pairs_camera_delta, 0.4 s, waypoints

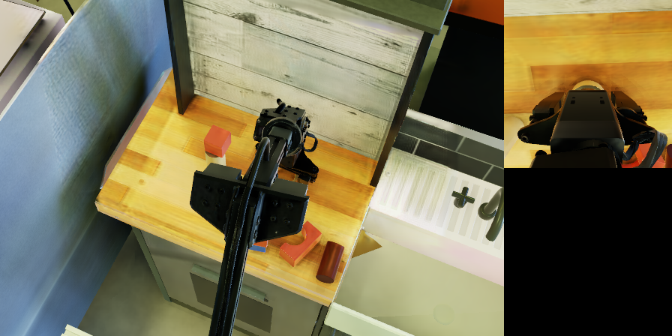R 52 10 1004, 0 45 89, 90 39 -19, 51. Camera 912, 0 -46 -89

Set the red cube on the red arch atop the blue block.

position x=-16 y=-58 z=-116 rotation rx=-0.2 ry=+0.3 rz=-0.2 grip=+1
